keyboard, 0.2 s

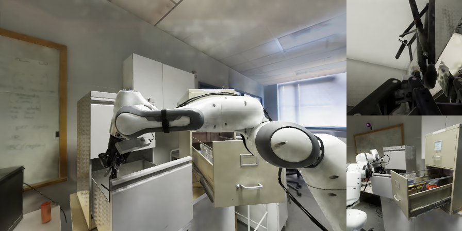R -263 223 569, -30 92 24, -57 3 -82, 31. Camera 538, 0 -3 100, 100 2 0

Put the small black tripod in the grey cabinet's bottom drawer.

> d1 f17 x31
